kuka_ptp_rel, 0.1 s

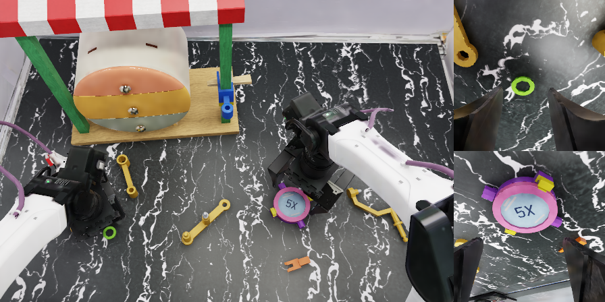R joints 27 107 80 -62 1 65, 286 -130 69, 2 -2 -100, -61 -79 0, 89. L joints -9 77 41 -41 -9 -40, 223 272 34, 25 13 -96, 53 -85 3, 49. Camera -7 10 853, 44 1 -90, 3 -100 0

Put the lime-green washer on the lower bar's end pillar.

R: GRIP(89.4)
L: PTP_REL {A1 0.00, A2 0.29, A3 -0.15, A4 0.30, A5 -0.01, A6 0.01}
L: GRIP(49.6)
